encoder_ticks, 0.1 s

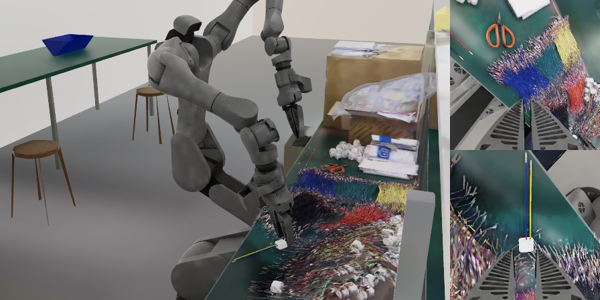R joints 38 -79 -144 -78 -136 28 -56, 238 -517 42, 19 22 -96, -71 71 2, 42. L joints -66 29 139 -142 124 -26 16, 160 -1 183, 34 -29 -89, 66 -60 45, 11. Base. Camera 529 -1841 797, -32 88 -34, 94 34 0
2485,1147,408,1158,502,2369,1407,42,1301,2379,3633,432,3459,1747,2231,11,0,0,2048

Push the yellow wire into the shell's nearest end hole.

2503,1140,408,1154,487,2375,1390,43,1301,2379,3633,432,3459,1747,2231,14,0,0,2048
